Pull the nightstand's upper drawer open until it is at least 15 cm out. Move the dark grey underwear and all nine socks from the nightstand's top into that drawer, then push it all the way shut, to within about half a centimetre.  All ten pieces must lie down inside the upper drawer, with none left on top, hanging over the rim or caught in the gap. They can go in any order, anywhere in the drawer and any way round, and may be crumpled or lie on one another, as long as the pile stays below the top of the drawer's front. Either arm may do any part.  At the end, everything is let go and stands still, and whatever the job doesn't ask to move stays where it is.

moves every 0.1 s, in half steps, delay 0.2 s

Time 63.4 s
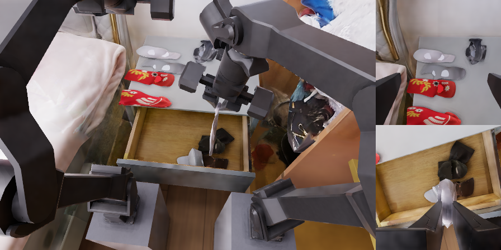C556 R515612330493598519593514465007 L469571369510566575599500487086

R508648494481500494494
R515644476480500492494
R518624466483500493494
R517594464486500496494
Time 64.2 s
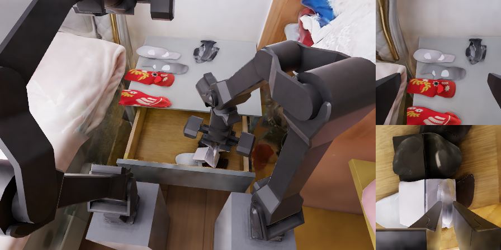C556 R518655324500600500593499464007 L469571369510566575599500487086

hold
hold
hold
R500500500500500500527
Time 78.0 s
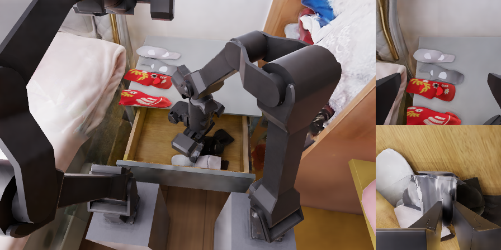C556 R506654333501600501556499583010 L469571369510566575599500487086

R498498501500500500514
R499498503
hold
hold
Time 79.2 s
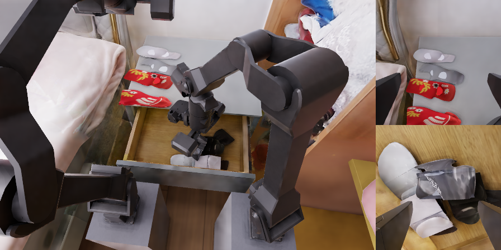C556 R506652331502600499556500583063 L469571369510566575599500487086

hold
hold
hold
R503486514505506502500
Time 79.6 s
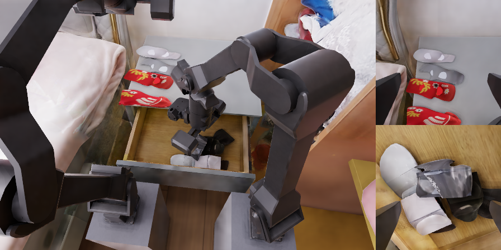C556 R506650331501600499556500583086 L469571369510566575599500487086

R513448554518526509500
R535394604537550519500
R568338634552570527500
R607294629563582530500
R639264601570586531500
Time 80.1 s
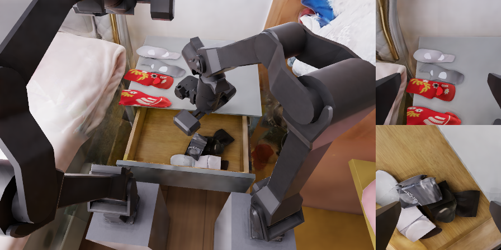C556 R511635345494598517574493567086 L469571369510566575599500487086

R652258556571582528500
R642276511565572524500
R611322482551556519500
R567388478532534510500
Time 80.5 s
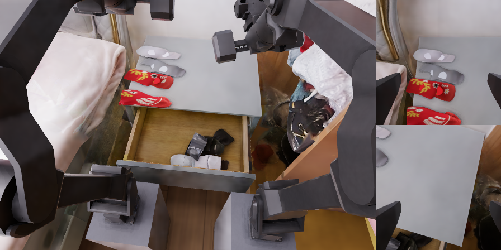C556 R534595363497581558598491517086 L469571369510566575599500487086

R527454488514514504500
R505492497
hold
hold
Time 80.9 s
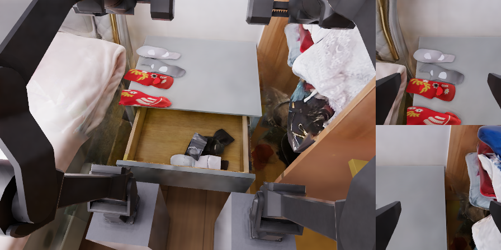C556 R550570360510564576599499488086 L469571369510566575599500487086

hold
L510536506490500498500
L534626514463502499500
L557726501436502502500
L563776465422500507500
L548752432428498513500
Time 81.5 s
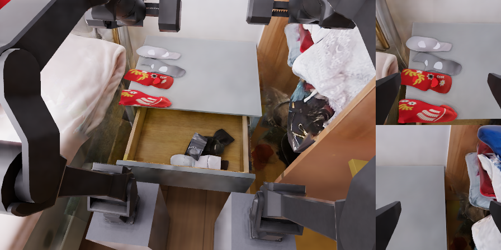C556 R550570360510564576599499488086 L474587370511577563599497486086

L524664435452500512500
L508566468480500506500
L502510495
hold
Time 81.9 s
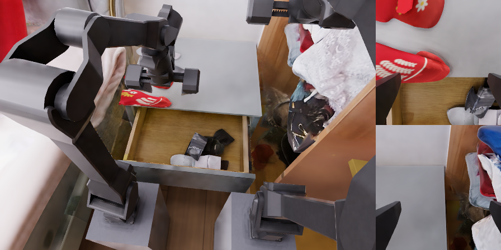C556 R550570360510564576599499488086 L481628357504596526599499488086

hold
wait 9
L500500500500500500460
L500502500500500500460
L500500500500500500462
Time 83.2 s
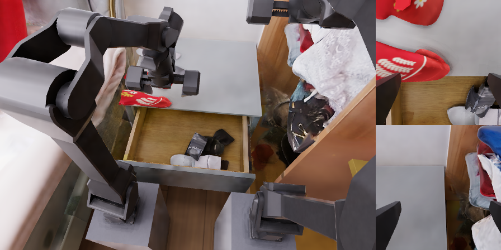C556 R550570360510564576599499488086 L481629357503597526599500488079

L500500500500500500484
L500500500500500500505
hold
hold
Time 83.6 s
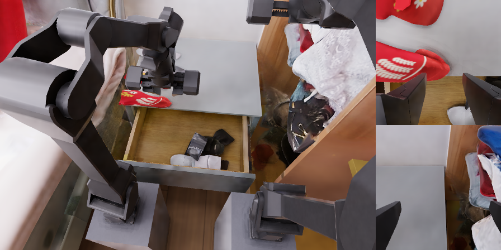C556 R550570360510564576599499488086 L481629357503597526599500488035

hold
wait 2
L501512502
L502522504
L501526506
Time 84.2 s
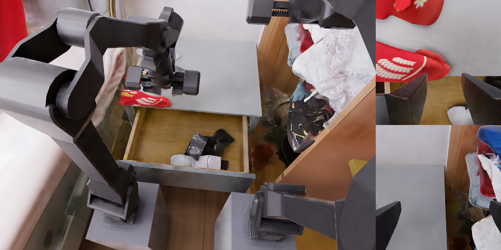C556 R550570360510564576599499488086 L481629357503597526599500488033

L501522506
L500520504
L501520502
L502518504
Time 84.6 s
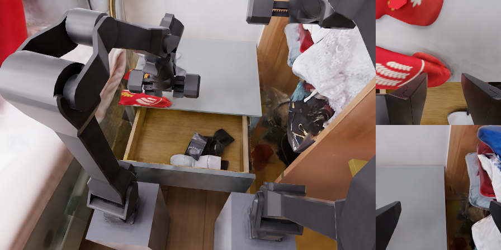C556 R550570360510564576599499488086 L482633358504597526599500488033

L502514504
L502512504
L501512502
L499512503
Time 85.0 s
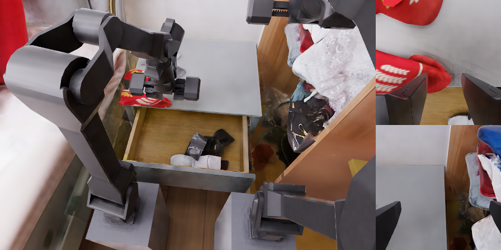C556 R550570360510564576599499488086 L482636359504597526599500488033

L498510501
L498506501500500500467
L500502500500500500467
L500500500500500500481
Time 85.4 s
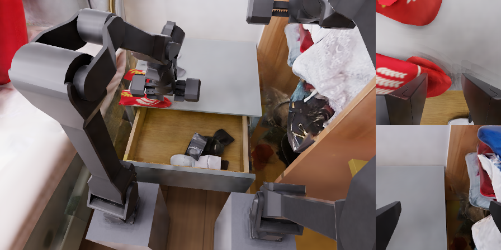C556 R550570360510564576599499488086 L482638359503596526599500488026

L500500500500500500493
L500502500498500501493
L500502500498500501493
L500488500
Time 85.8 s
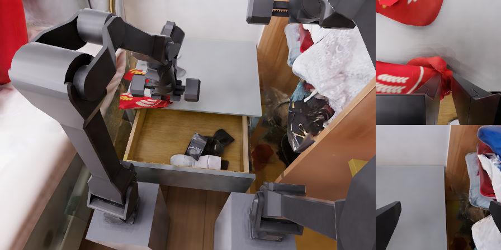C556 R550570360510564576599499488086 L482638359503596526599500488007

L499478498
L500472500
L501482502
L501492502
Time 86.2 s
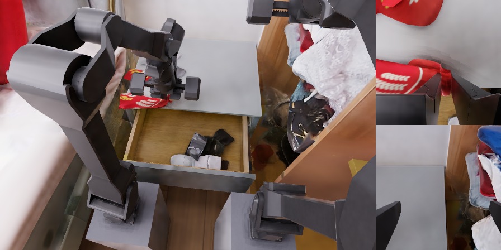C556 R550570360510564576599499488086 L482637359503597525599500488007

hold
hold
hold
hold
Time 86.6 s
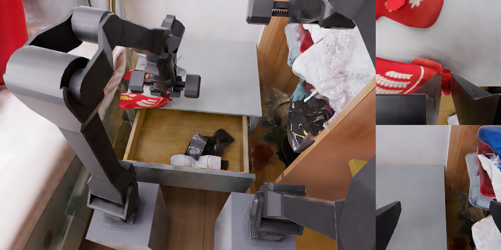C556 R550570360510564576599499488086 L482634359503597525599500488007

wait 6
L502492495500502500493
L509470479497506499493
L518444461496510497493
L521422441495514498493
L519412424495516498493
L514412416493516499493
